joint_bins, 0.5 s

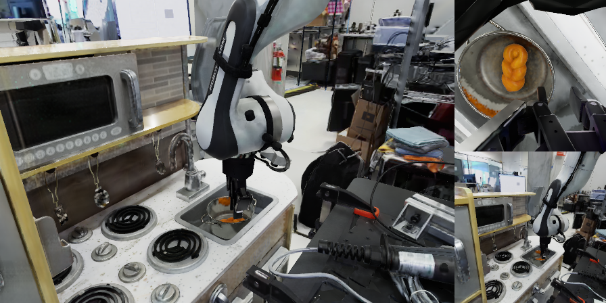R joints -1 55 -8 -111 20 169 -76, 576 -123 35, 6 -5 -100, -78 62 -8, 32. Camera 202 393 471, 56 -72 -40, -79 -62 0

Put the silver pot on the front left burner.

128 129 128 129 128 128 128 92
